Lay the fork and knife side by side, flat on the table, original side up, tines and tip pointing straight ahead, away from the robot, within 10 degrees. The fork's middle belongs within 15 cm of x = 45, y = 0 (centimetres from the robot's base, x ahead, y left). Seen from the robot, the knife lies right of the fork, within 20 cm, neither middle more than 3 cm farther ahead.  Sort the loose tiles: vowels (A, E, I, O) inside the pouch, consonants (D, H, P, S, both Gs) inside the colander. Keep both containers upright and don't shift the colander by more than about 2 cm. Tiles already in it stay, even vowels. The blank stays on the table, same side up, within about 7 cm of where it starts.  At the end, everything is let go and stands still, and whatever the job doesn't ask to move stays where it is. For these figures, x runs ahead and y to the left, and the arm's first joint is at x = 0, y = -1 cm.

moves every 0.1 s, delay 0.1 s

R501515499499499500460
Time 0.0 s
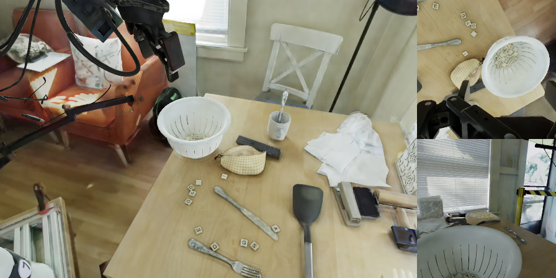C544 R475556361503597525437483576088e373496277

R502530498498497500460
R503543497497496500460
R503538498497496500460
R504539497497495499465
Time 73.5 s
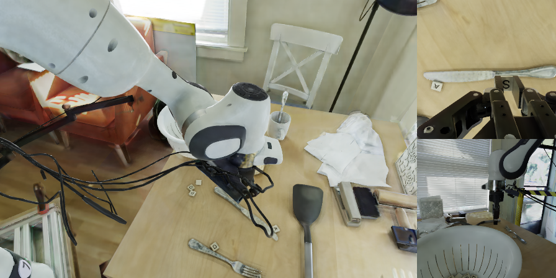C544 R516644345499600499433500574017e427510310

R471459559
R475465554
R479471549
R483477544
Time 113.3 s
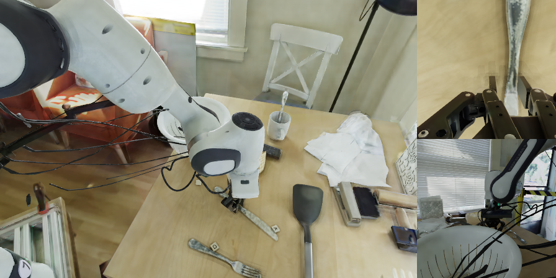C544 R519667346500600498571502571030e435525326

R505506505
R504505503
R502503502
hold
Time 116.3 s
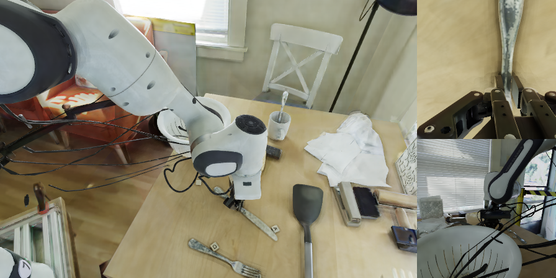C544 R520669348499600500570501572015e436526326

hold
hold
hold
hold
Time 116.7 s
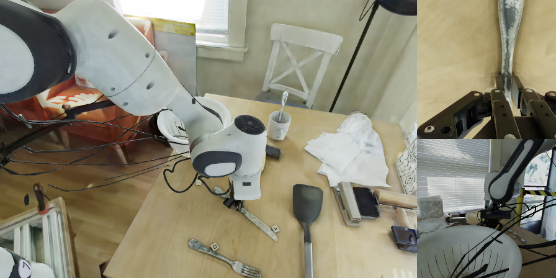C544 R520669348499600500570500572015e436525325

R501495500
R500489500
R494474497500492500490
R488460494500483500490
R480459490500476501490
R473462487499473501490
R467472484499471502490
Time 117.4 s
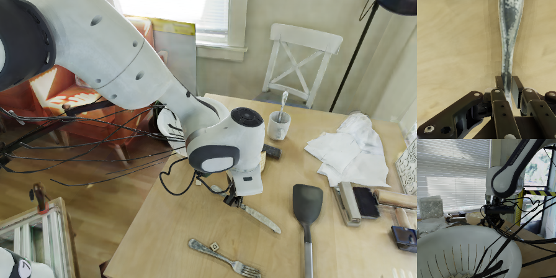C544 R518660347501600501556498583015e432519322

R464480484499471502490
R464484484499470502490
R465486486499470501490
R467489486500469500490
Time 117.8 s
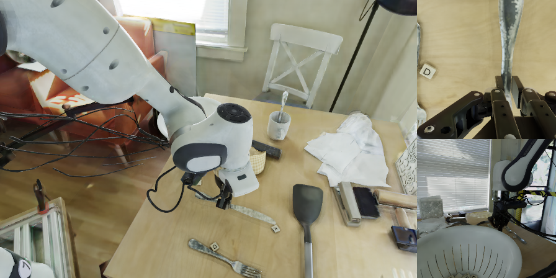C544 R509657343499600500534500594015e427513317

R468490486500469499490
R469493485501470499490
R470495485501470499490
R471497486501470500490
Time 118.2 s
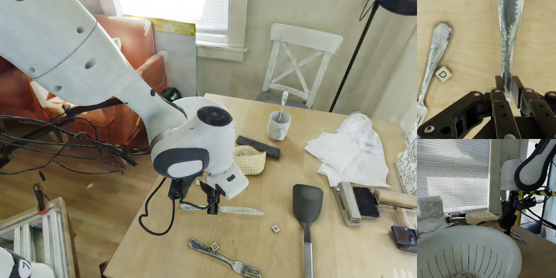C544 R499656339499600500505501600015e423509313

R472498486500470500490
R474502487500470499490
R475506488500470499490
R481511490501473499490
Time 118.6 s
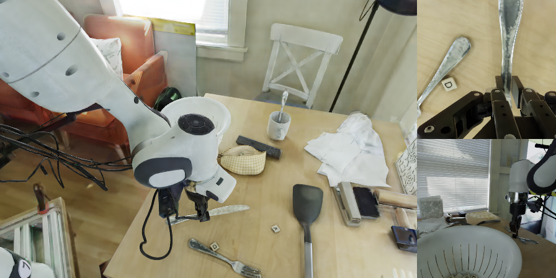C544 R490658335498600499476500597015e420506309

R487513492501478499490
R494513495500483499490
R498513497500487499490
R502510499500490499490
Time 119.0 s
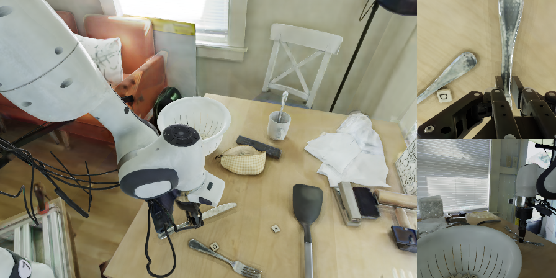C544 R483663333499600500456500590015e420506308

R504511500500494499490
R506511501500496500490
R506512501
R507512501
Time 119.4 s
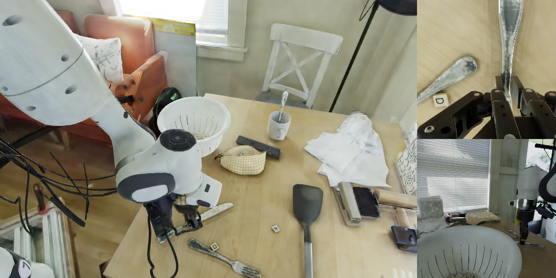C544 R482665332499600499452500588015e422507309

R508511502
R508510503
R509508504
R509506504
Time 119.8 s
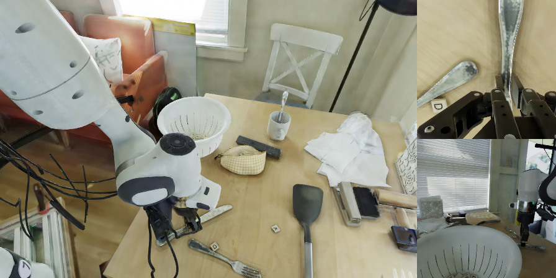C544 R482667331499600499452500588015e423508310

R510504504
R510503504
R510503504
R510503504
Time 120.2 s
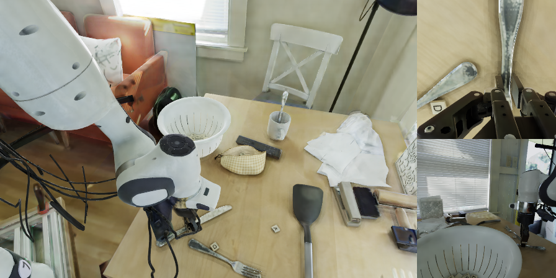C544 R482668331499600499452500587015e424508310

R509503504500499500515
R506503503500499500515
R503503502500500500515
R500502501500500500506
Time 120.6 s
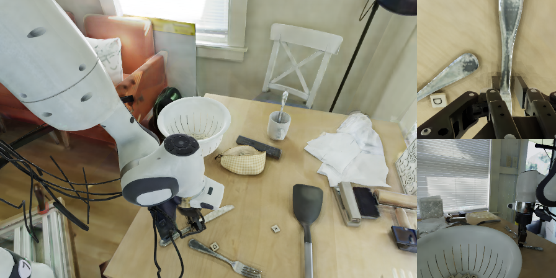C544 R484668332499600499451500587027e425509310

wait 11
R499493499
R500487498
R506477492500507500500
R511468485500513500500
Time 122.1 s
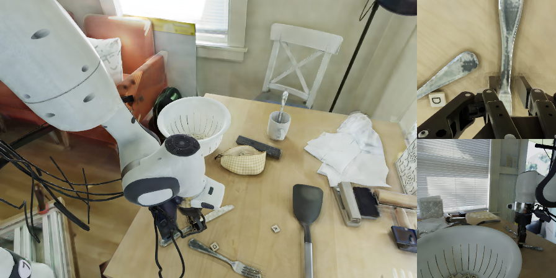C544 R485668333500600500451500587030e425509309

R514468479500521501500
R515472477500525502500
R515479478500528502500
R516484479499529502500
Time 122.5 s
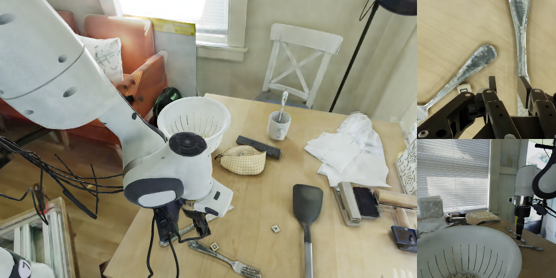C544 R490661326501600500471500596030e422506306

R517488480499530502500
R518489480499530502500
R519489481500530502500
R520490481500530502500
